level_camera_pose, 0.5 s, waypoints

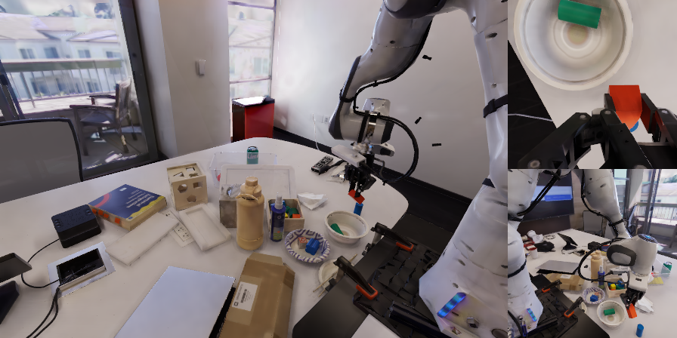R 394 511 781, -3 100 -7, -34 5 94, 29. Camera 655, 1 47 88, 100 -2 0
R598628445497600493466505594029

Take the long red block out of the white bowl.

R605636467540591507475503597000
